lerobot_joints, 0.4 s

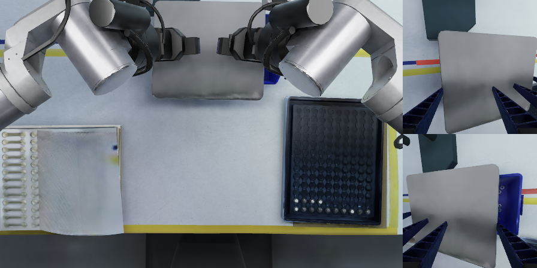R joints -63 -46 54 -86 -70 66 -36, 466 -92 124, 27 30 -92, -4 -95 -32, 91. L joints -70 43 -64 -82 73 62 35, 471 49 124, 25 -30 -92, -3 -95 30, 91. Camera 288 -23 848, 2 2 -100, 0 -100 -2
{"right_j1.pos": -63.4, "right_j2.pos": -45.6, "right_j3.pos": 54.4, "right_j4.pos": -86.2, "right_j5.pos": -70.0, "right_j6.pos": 65.9, "right_j7.pos": -36.3, "right_grip.pos": 88, "left_j1.pos": -70.5, "left_j2.pos": 43.0, "left_j3.pos": -64.2, "left_j4.pos": -81.9, "left_j5.pos": 72.9, "left_j6.pos": 61.5, "left_j7.pos": 35.0, "left_grip.pos": 88}

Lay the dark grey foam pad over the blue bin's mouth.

{"right_j1.pos": -60.7, "right_j2.pos": -51.2, "right_j3.pos": 52.1, "right_j4.pos": -84.4, "right_j5.pos": -74.9, "right_j6.pos": 64.8, "right_j7.pos": -44.7, "right_grip.pos": 87, "left_j1.pos": -74.2, "left_j2.pos": 33.4, "left_j3.pos": -64.4, "left_j4.pos": -74.0, "left_j5.pos": 71.7, "left_j6.pos": 61.3, "left_j7.pos": 33.2, "left_grip.pos": 87}
